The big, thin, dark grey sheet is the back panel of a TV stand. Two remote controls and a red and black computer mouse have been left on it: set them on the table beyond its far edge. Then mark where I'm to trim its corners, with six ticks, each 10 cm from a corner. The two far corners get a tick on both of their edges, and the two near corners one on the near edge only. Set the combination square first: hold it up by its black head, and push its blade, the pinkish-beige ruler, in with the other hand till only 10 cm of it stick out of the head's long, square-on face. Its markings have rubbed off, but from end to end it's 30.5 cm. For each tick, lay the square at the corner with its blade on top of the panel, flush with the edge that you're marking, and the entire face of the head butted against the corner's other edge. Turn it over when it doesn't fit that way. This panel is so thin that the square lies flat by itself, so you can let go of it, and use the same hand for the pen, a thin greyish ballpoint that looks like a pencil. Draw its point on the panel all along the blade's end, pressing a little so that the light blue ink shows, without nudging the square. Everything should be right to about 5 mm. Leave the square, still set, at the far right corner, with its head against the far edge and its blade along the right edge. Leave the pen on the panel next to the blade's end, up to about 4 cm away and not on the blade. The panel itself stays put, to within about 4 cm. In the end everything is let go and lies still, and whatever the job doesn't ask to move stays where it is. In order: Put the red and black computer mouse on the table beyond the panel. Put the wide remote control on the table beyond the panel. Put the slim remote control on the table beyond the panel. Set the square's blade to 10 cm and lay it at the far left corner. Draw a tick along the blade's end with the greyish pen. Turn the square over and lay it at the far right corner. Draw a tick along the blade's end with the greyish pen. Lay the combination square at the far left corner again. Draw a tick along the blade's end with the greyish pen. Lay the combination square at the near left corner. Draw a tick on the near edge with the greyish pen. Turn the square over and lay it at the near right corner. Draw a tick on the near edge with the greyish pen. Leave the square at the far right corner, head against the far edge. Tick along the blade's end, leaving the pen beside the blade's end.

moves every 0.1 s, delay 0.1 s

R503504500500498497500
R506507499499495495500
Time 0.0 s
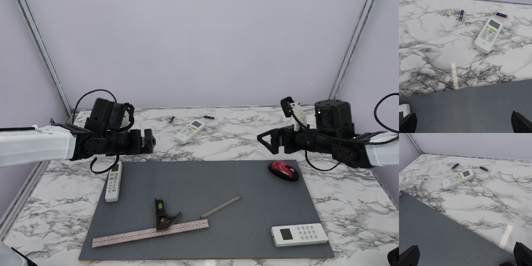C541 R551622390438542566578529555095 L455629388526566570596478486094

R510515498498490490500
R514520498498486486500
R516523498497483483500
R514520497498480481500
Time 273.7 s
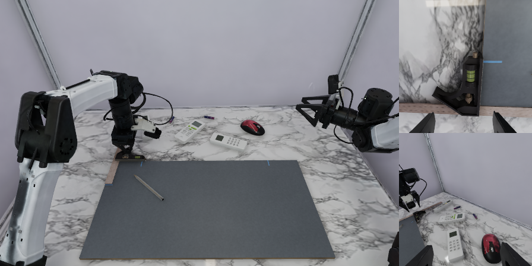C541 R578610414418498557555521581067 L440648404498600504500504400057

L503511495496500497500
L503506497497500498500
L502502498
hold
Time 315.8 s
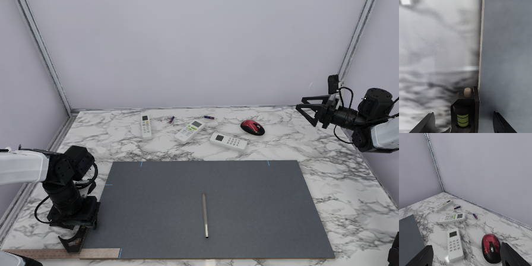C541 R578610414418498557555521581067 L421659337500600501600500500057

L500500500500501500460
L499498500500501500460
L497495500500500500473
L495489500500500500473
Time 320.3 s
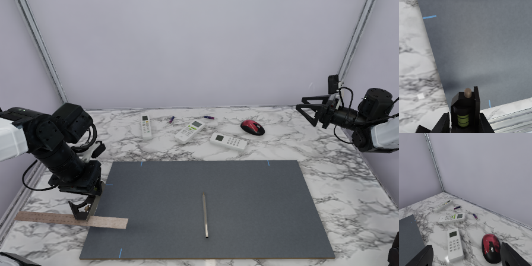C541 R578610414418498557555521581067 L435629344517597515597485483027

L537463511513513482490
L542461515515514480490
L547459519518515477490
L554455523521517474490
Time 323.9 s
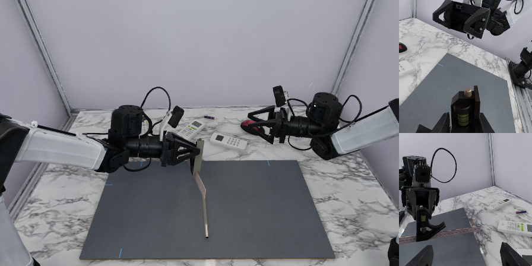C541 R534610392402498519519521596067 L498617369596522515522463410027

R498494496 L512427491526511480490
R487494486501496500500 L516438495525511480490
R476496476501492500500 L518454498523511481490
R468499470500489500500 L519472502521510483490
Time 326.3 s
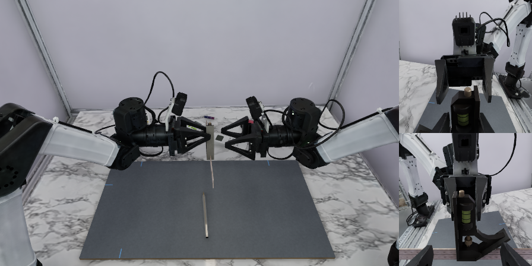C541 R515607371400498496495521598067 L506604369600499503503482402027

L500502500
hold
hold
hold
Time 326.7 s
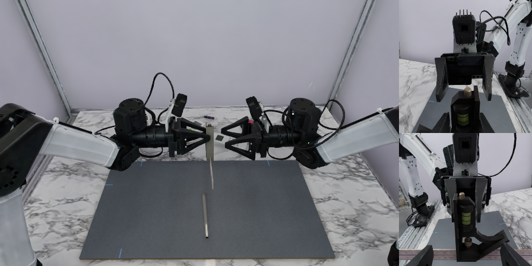C541 R515607371400498496496521598067 L505605369600500503503481402027

hold
hold
R497501500
R494502500
R489502500499501500500
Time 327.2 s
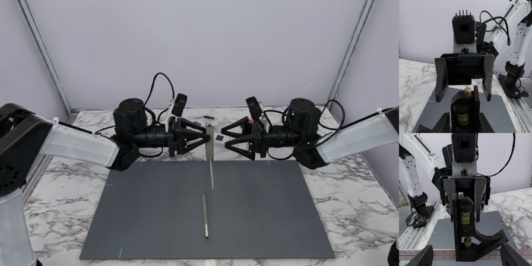C541 R514608370400499496496521598067 L505605369600500503503481402027

R486503500498501499500
R487503502
R488502505
R488501507
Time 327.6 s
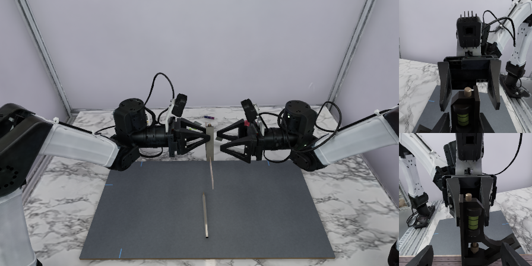C541 R511608368400500496496523597067 L505605369600500504504481402027

R487500508
R487500507
R487503508
R488505508
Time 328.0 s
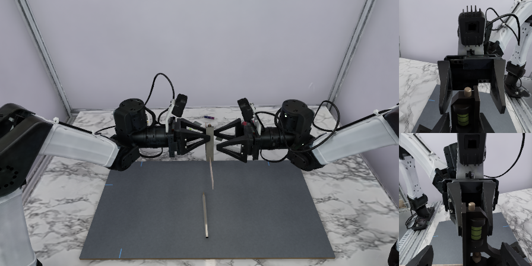C541 R509607368400499497496522598067 L505606369600500504504481402027

R490506509
R492506508
R494505508
R494504508
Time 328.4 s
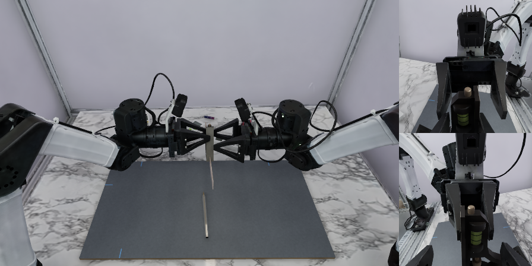C541 R508607368400499497497522597067 L505606369600500504504481402027

R494504508
R495504506
R498503503
hold
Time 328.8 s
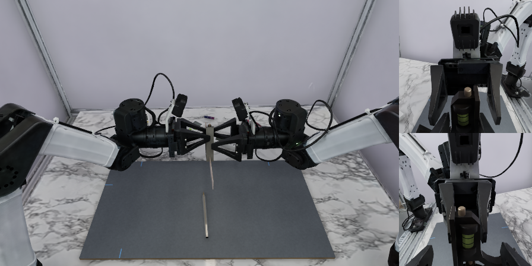C541 R506609370400500497497523597067 L505606369600500504504481402027

hold
hold
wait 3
R500500500500500501460
R500500500500500501460
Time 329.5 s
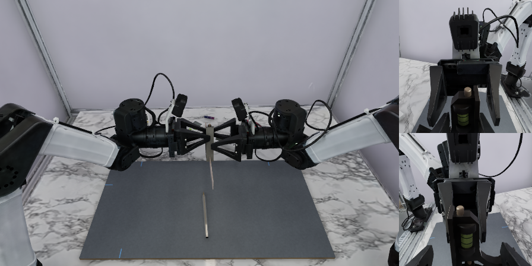C541 R506608370400500497497523597053 L505606369600500504504481402027

R500500500500500501460 L500498500501500499535
R500499499500500501471 L500498501501500499535
R500498499500500501472 L500499501501500499532
R501484498506500504472 L501521502493500505500
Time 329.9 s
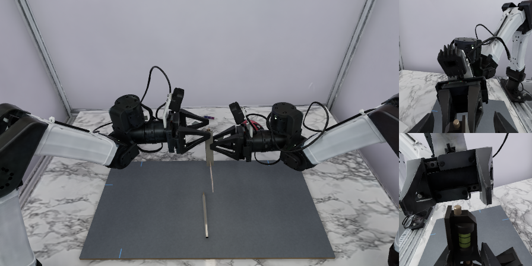C541 R506618371400507498501534594029 L505593368599490503503495400061

R501465497512499509490 L502545504485500510500
R500457498515499511490 L503550505483500511500
R500457498515499511490 L502548505483500511500
R511458499515499510490 L489540503485500510500
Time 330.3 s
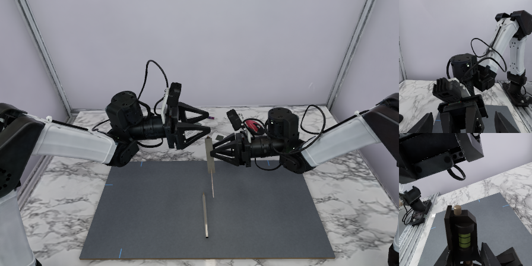C541 R506620371400509499502536593029 L505596369600491503503494400061

R522462500514500509490 L476526502489499507500
R534472497508503504490 L466516508492495507500
R542487494502506497490 L458508518495491508500
R543497492494510490490 L462503525496486511500
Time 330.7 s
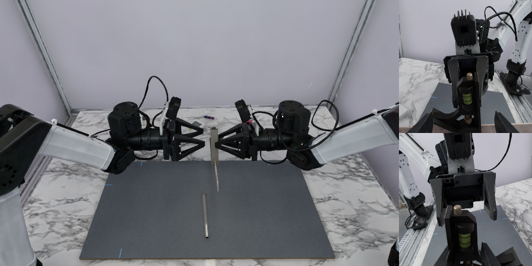C541 R513609369400503501502528596029 L499608371600502508508481402061

R539502491489512485490 L469505528496484514500
R535504490486514482490 L473514528494482517500
R534508491483516479490 L472519530493480520500
R536517493481517477490 L467517529494480522500
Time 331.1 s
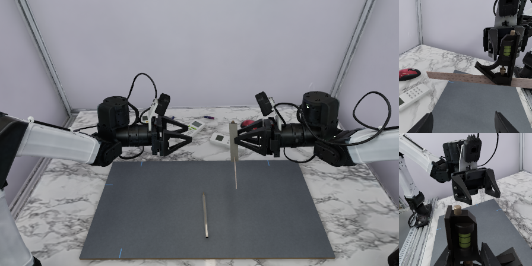C541 R522602365401512509512532594029 L492611377597513519522479405061

R537523494478518476490 L462512526495481524500
R536525495477518476490 L459511519495483525500
R536521495478518476490 L456512514494485526500
R535513494481517478490 L453516506493487527500
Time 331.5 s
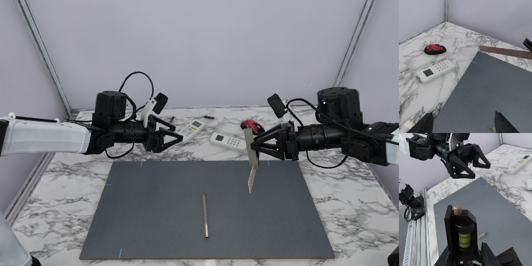C541 R533605360408534521534542584029 L483616384588534534542481411061

R534507492482516479490 L451517500492488528500
R534505490482516480490 L449516493492490529500
R534507489481516480490 L448514488492492529500
R534510488480516480490 L446512483491494529500
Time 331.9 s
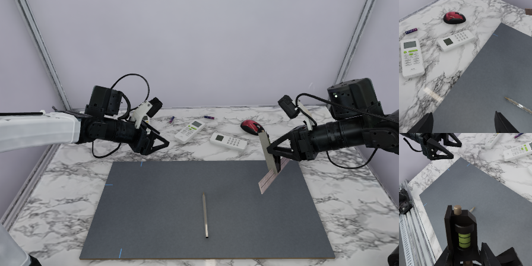C541 R544605357422555530557542570029 L470624384570560539556488418061

R534513487479516480490 L446511479491496528500
R526513490482513485490 L457506481492498521500
R525514489482512485490 L458505477492499520500
R526514487482512485490 L458504475492500520500
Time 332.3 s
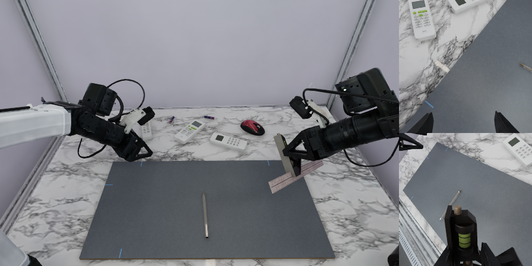C541 R553606354436570532572540557028 L458629380553577534560494420061

R522512489484511487490 L463500478493500518500
R523513488484512486490 L461499475493501518500
R525517487483512485490 L459500472492502519500
R523517487483511485490 L462500473492502517500
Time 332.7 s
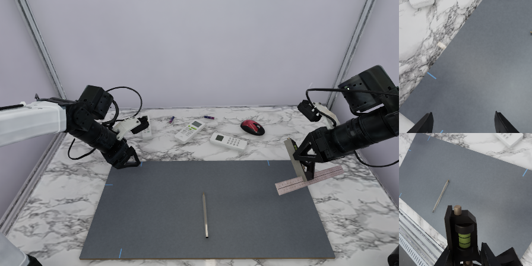C541 R559607351446578531581537546028 L449632374539588527559498420061

R526519486482512484490 L460500469491503517500
R527522485481513483490 L460501466489504518500
R526523485481512484490 L462500468490504516500
R531528483479514481490 L465500469490503515500
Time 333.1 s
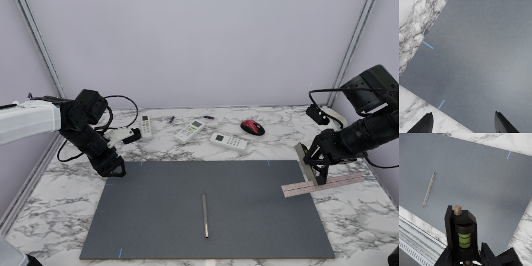C541 R566609349457585530588532535028 L440635367526595518557500418061

R535532481477516479490 L468499470491503513500
R540536479475518476490 L475497476493502510500
R543540477473519474490 L482496481495501507500
R545544475472519473490 L487496484496500504500
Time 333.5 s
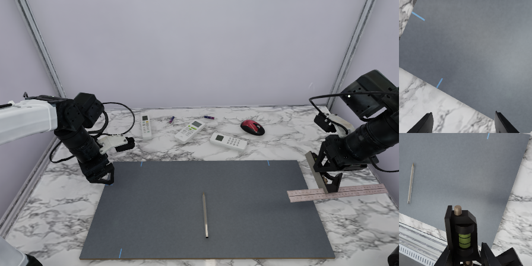C541 R571613346468591526594526523028 L435636363518598513554501416061

R547547472471520473490 L490496486496499503500
R546555471473517475490 L491496487497499502500
R546564469474514477490 L492496487497499502500
R539554470476510480490 L493496489497499501500
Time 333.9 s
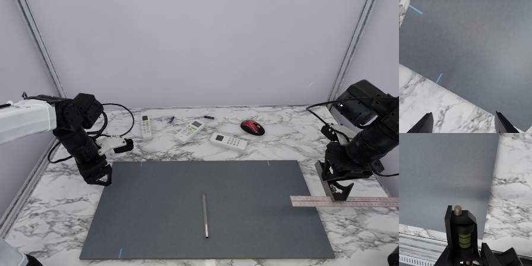C541 R579622343484597518599515506028 L433635361516598512554502416061

R533545474480508483490 L495498492
R529543477484506486490 L497500496
R530554476484505487490
R534562472483504487490
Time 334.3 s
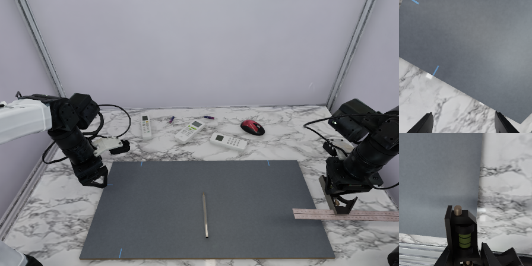C541 R583633343488598516599512502028 L432635359515598510554500416061

R532549471483503487490 L501500502
R528544474485502488490 L501500502
R524539476486501489490 L501500502
R524542475485501489490 L501500502
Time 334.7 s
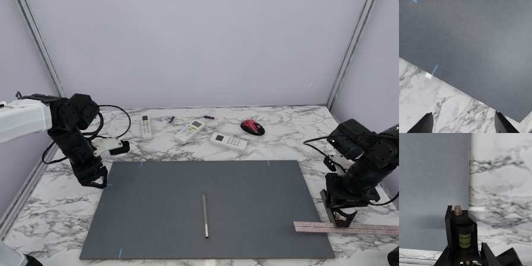C541 R586643342489598515599511500028 L432635359515598509554500416061

R525537472483501488490 L501500502
R524534471483501488490 L501500502
R523532471482501488490 L501500502
R523534470482502488490 L501500502
